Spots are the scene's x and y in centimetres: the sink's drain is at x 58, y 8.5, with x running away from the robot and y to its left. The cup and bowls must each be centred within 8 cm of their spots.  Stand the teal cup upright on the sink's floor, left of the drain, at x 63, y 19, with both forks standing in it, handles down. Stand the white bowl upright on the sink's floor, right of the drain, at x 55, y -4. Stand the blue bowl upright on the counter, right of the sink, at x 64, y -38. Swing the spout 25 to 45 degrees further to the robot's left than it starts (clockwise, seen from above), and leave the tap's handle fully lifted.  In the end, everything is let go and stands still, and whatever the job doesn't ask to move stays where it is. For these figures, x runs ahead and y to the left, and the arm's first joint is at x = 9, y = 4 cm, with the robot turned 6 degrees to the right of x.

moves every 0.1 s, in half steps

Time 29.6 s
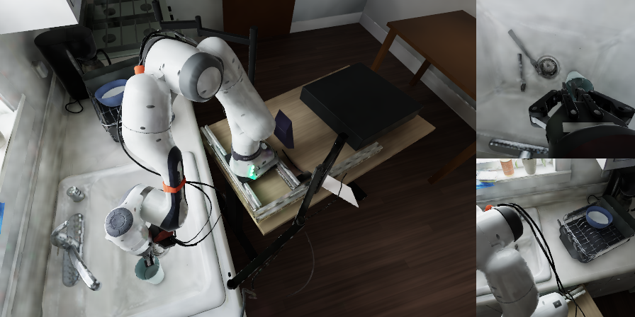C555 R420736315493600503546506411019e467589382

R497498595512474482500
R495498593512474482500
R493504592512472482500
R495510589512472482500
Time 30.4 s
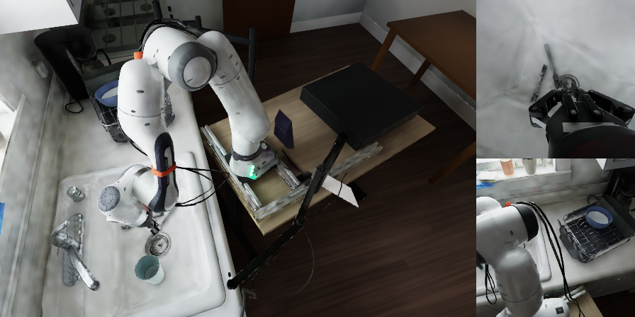C555 R419741343508599515569505428019e463588390

R489574556514470480500
R482584551512470482500
R478568531510478487500
R475566523509482489500
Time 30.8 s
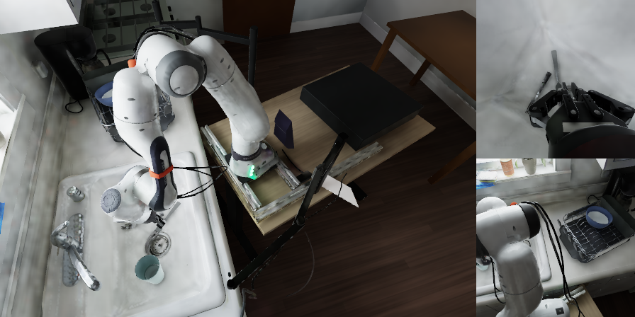C555 R420750351514597521578502438019e457593390

R472562517509484491500
R472558515509484491500
R473550513509486493500
R473546511507488495500
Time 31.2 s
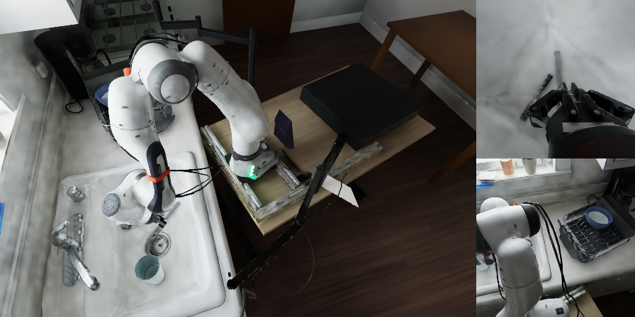C555 R420756354516596523582500443019e452597389

R475542509507488495500
R475538509508490497500
R475536509508490497500
R475534509508492497500
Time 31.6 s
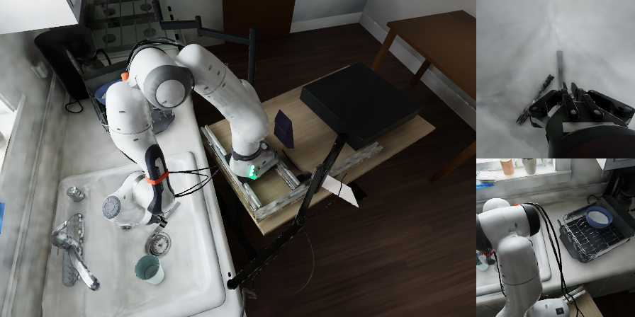C555 R419760355518595525584498446019e449600389

R477532509508492497500
R477532509508492499500
R477528507508492499500
R478524505508494499500
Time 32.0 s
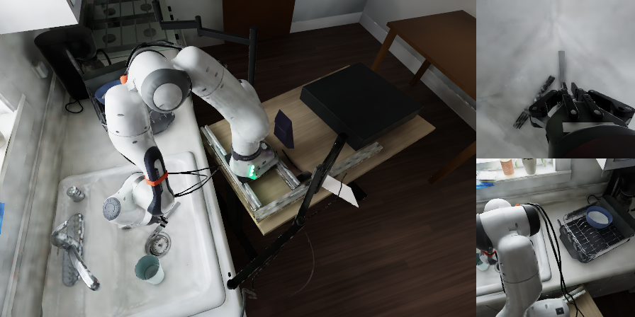C555 R419762356519595526585497448019e448602388

R478518503506494501500
R478516501506496501500
R478514503506496501500
R478514503506496501500
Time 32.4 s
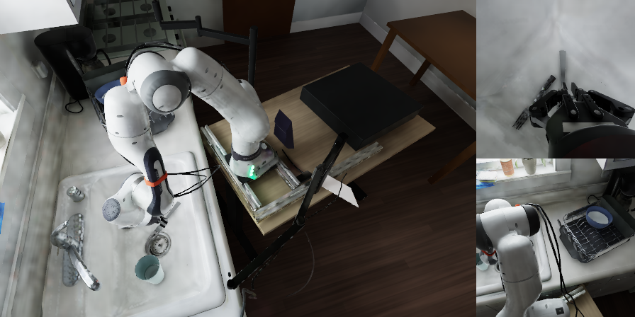C555 R419763356519594527586497449019e447603388

R482514500506496501500
R488510499
R494506499
hold
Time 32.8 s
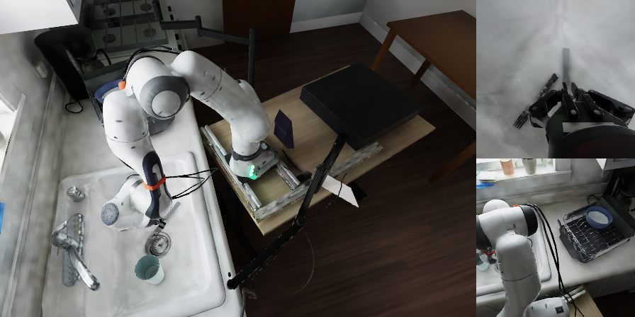C555 R416765356518594530587499450019e446605386

hold
R500496502
R502496502
R502496502
R502496502
R502496502
R502496502
R502496502
R502496502
R502496502
R502496502
R502496502
R502496502
R502498502
R504498502
hold
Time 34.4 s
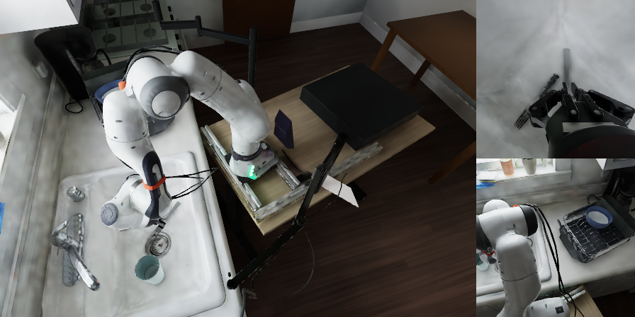C555 R416765356518594530587499450019e446605386

hold
hold
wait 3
R500514498
R498526498
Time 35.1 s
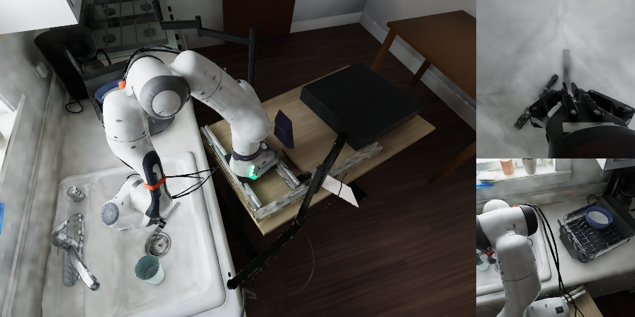C555 R416765357518594530587500450019e446605386

R498534496498502500500
R498534496
R495538495
R491540493
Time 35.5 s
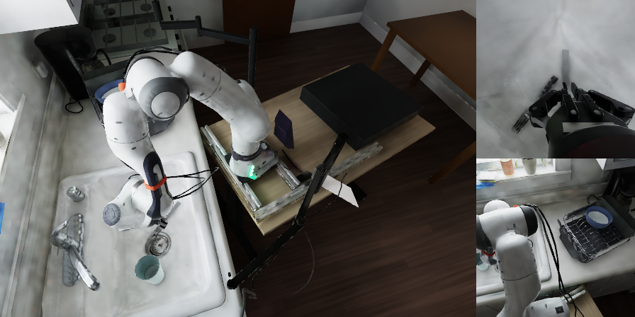C555 R418766357518593530586499449019e445606386

R489542491
R487544491
R485544490
R485544490
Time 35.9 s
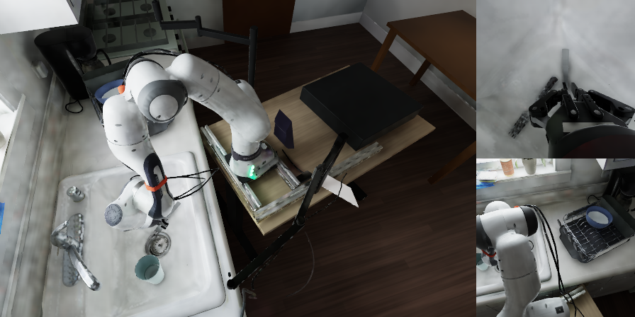C555 R418769358519594530586499449019e444608386

R485538490
R485532490
R485526490
R485524490
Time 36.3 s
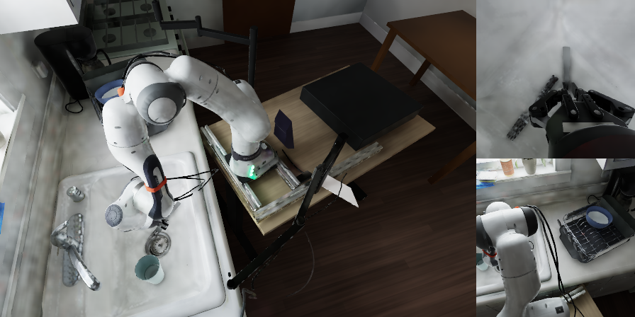C555 R417771357519594529586499449019e443610385

R487520491
R493516493
R497508494
hold
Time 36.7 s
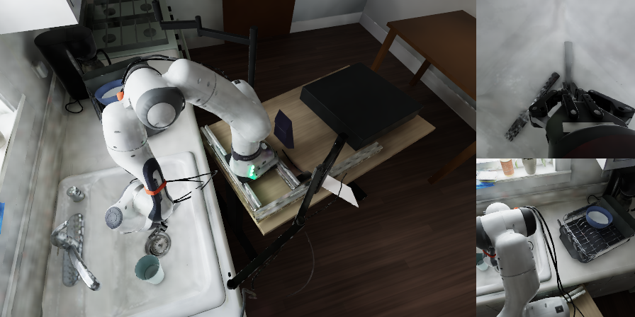C555 R416774356518594529586499449019e442612384

hold
hold
hold
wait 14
R502498504500502500481
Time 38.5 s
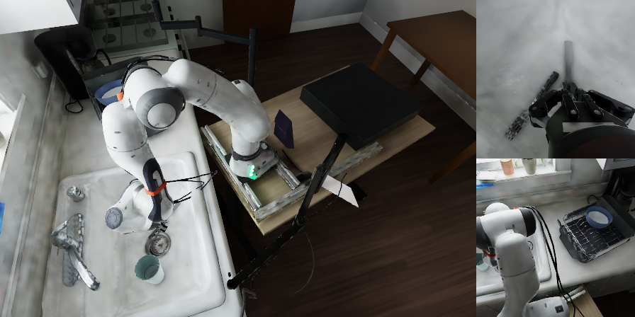C555 R416774356518594529586499449019e442612384

R502500504500502500481
R502500502500502500483
R502500500500500500490
R504500500500500500490
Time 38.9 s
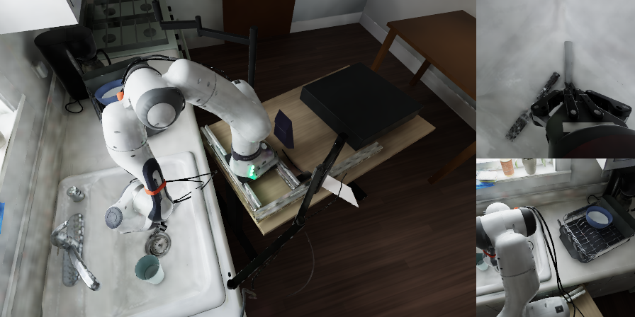C555 R416774356518594529586500449009e443612384

R504500500500500500490
hold
R502476498
R502454498
R501428488492496499490
R502406480486492500490
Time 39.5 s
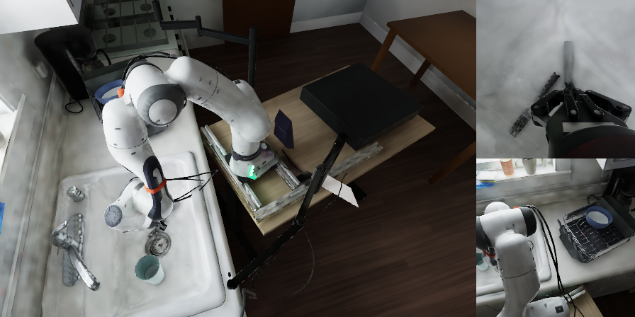C555 R416770356517594528586499449009e444609385

R502396469476486499490
R506394465468480500490
R507398459460476501490
R509402457456474501490
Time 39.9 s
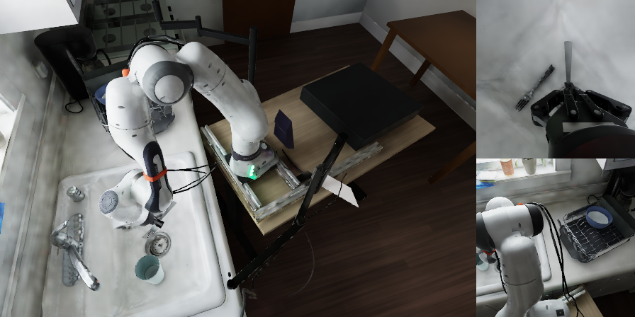C555 R416757350515598514590493457009e450599393

R509404455454472501490
R507406455454470501490
R504408453454470501490
R502408451454470503490
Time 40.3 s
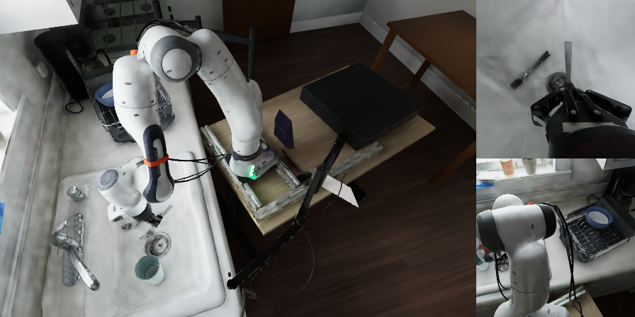C555 R417744342515599493594484471009e455591403

R500410450452470506490
R500414446452470506490
R499418442452470506490
R497420438452472506490
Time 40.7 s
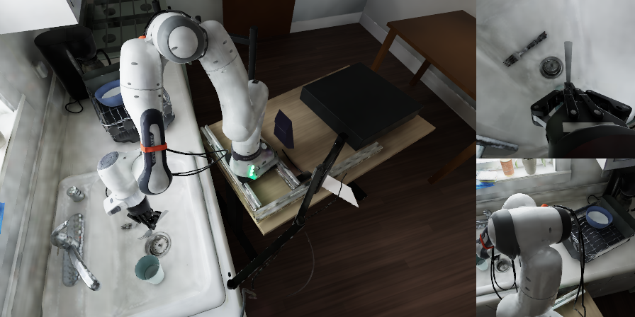C555 R418734336516596475597481486009e458588413

R495424428450472506490
R492428418446472504490
R491432410444472505490
R488432403442474503490
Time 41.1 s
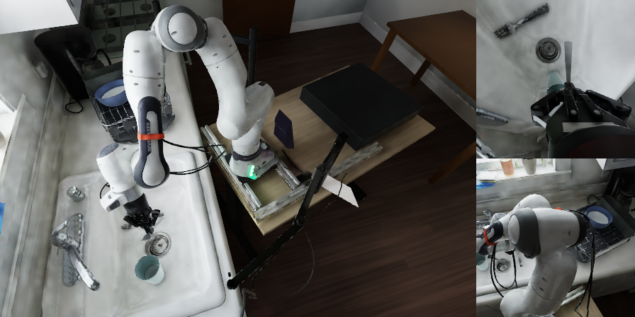C555 R420725328519589458598482505009e457591425

R488432397440474501490
R485432393440474501490
R481432388438474501490
R474434386438476503490
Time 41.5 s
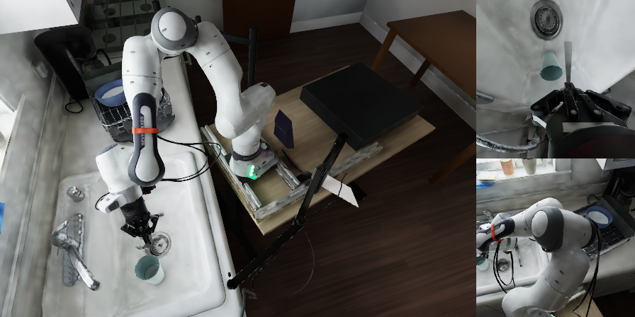C555 R423719316526577441596485522009e450601436

R471446413450482504490
R470452419454484503490
R469456427458486503490
R469458429462486505490
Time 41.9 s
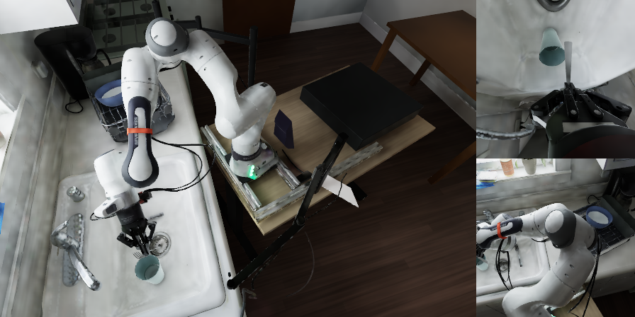C555 R424715307531565431594489532009e443613442

R469462439468488504490
R469466445472490503490
R470470451476490503490
R471472457478490503490
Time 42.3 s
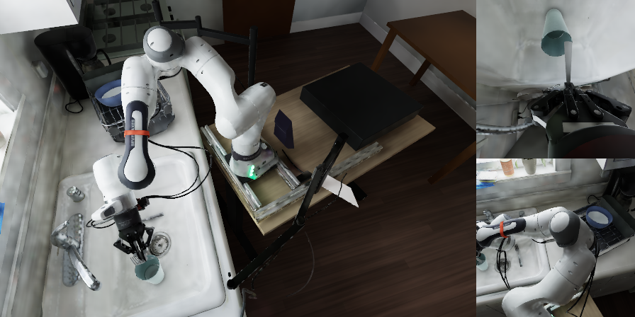C555 R424713301534558425593493537009e439622444

R471474461480490504490
R472476465482490504490
R472476467482490504490
R474478467482492504490
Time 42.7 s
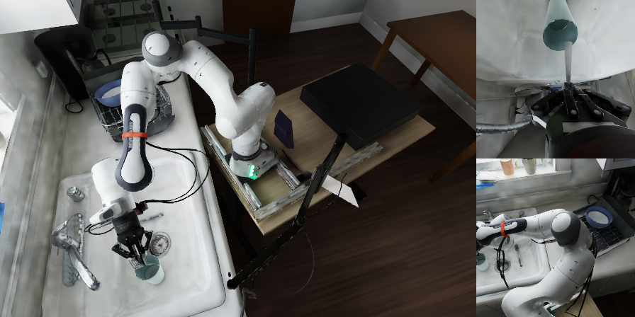C555 R424712297536553423592496540009e437626444

R473480473486492504490
R473482479488494503490
R472484485492496503490
R471484489494496503490
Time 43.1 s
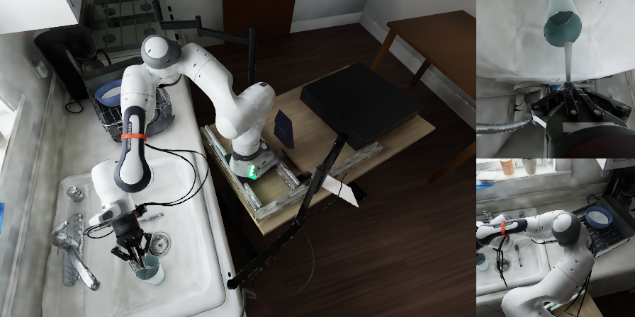C555 R424711295537551422591497541009e436629444

R471486489494496503490
R471486491494496503490
R475488491494498503490
R483492494
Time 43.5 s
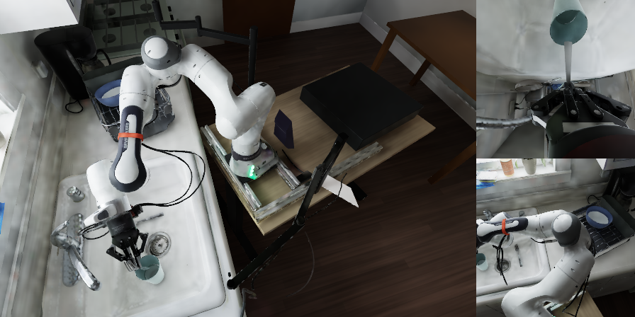C555 R421710295537550422591499542009e436630444

R493496495
hold
hold
hold
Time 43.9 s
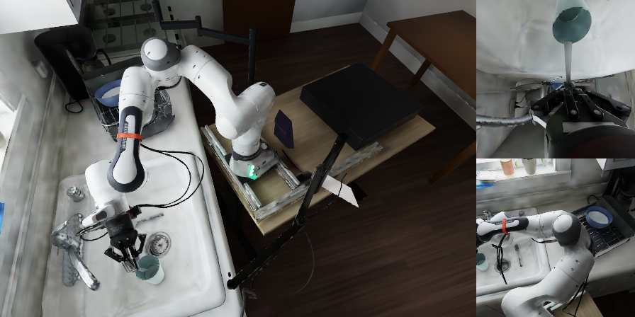C555 R420709294537549421591499542009e436632444

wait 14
R500524504
R500548504
R500576504
R500596502
